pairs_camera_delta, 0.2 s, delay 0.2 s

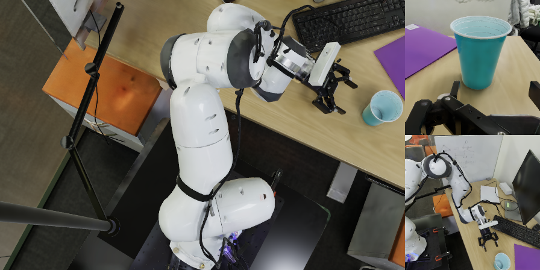R 447 -104 1374, 84 49 21, -46 87 -21, 88. Camera 2156, 0 -22 -98

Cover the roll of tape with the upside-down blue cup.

position x=+6 y=-4 z=+12 rotation rx=+0.2 ry=+0.8 rz=-1.7 grip=+1
